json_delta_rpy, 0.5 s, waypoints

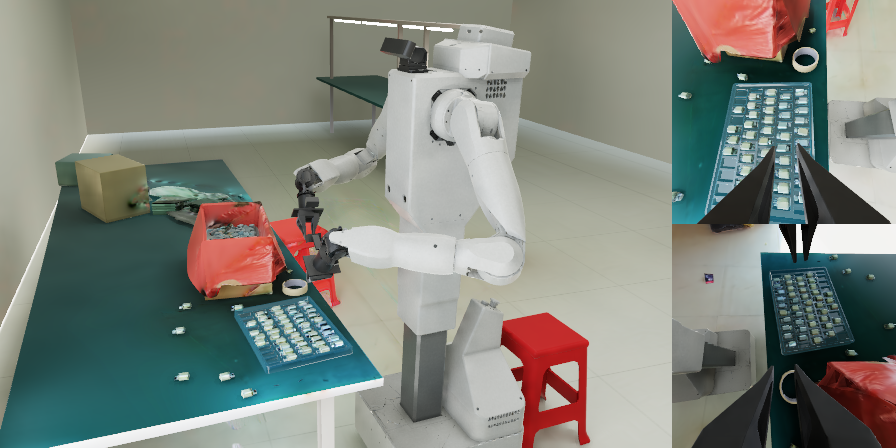R 403 -106 216, 13 65 -75, 99 -12 7, 24. L 471 135 179, 14 -64 -76, -99 -11 -8, 24. Camera 962 1702 951, -32 -88 -34, -94 34 0

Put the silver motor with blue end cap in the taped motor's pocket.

{"right": {"position": {"x": -8.4, "y": 9.3, "z": -37.4}, "rotation": {"roll": -14.0, "pitch": -1.5, "yaw": 32.5}, "grip": 0.28}, "left": {"position": {"x": 13.2, "y": 13.7, "z": -52.1}, "rotation": {"roll": 16.1, "pitch": -1.7, "yaw": -35.0}}}
